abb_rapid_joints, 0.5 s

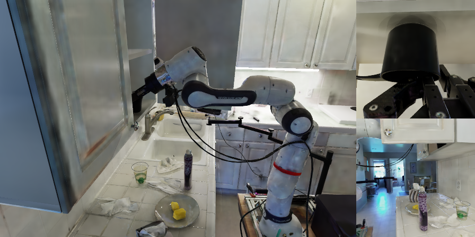R joints -35 -9 33 -91 -9 139 16, 690 -3 561, 81 -18 -56, 21 98 -1, 9. Camera 473 861 820, 2 -93 -37, -100 -2 0
MoveAbsJ [-34.6,-8.9,33.0,-90.9,-8.6,139.3,15.8], vmax, fine, tool0;
g_MoveTo 8.8;

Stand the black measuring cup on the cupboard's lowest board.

MoveAbsJ [-34.4,-2.3,35.4,-83.1,-13.0,133.6,18.0], vmax, fine, tool0;
g_MoveTo 0.2;
